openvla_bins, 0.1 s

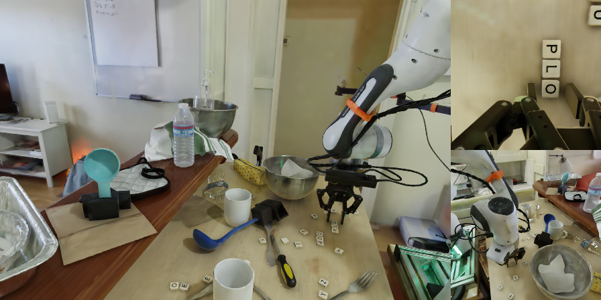R 354 223 908, -8 98 19, -96 -13 25, 38. Camera 527, 4 -94 -35

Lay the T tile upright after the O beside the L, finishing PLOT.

128 124 126 128 125 127 109
